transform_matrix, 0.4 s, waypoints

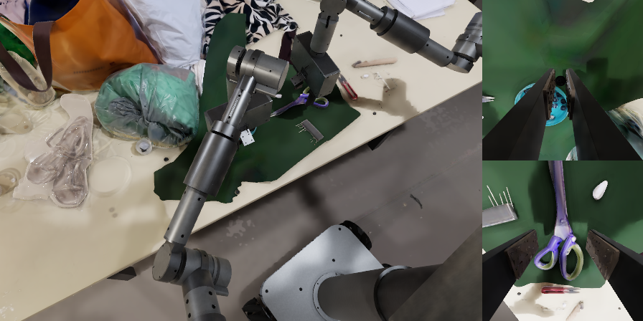R 587 -176 53, 0 0 -100, 98 -22 0, 60. L 570 76 60, -1 -1 -100, 18 98 -1, 11. Base. Camera 271 297 750, 33 -25 -91, -60 -80 0
right matrix: 0.219 0.976 0.002 0.587 0.976 -0.219 -0.002 -0.176 -0.002 0.003 -1.000 0.053; gripper: 0.060
left matrix: -0.984 0.176 -0.011 0.570 0.176 0.984 -0.006 0.076 0.010 -0.008 -1.000 0.060; gripper: 0.011
base: 0.000 0.000 0.000

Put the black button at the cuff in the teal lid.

right matrix: 0.327 0.945 0.016 0.594 0.944 -0.327 0.046 -0.332 0.048 0.000 -0.999 0.055; gripper: 0.059
left gripper: 0.005
base: 0.000 0.000 0.001
